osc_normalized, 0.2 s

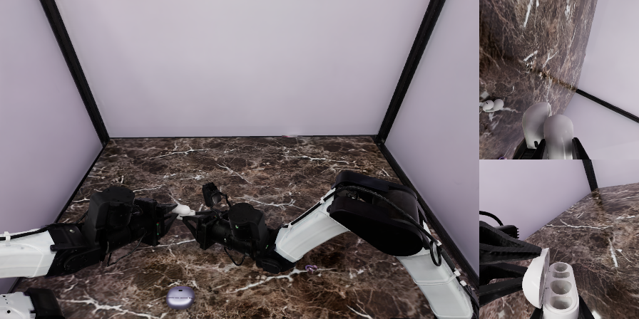R 252 145 97, 51 85 -13, 75 -51 -41, 24. L 254 185 125, 74 -50 -44, 51 0 86, 22. Camera -179 13 651, 77 0 -64, 0 -100 -1

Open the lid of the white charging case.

[-0.002, -0.001, -0.002, -0.002, -0.001, -0.006, 1.00, -0.002, -0.003, -0.005, 0.000, 0.009, -0.002, 0.64]
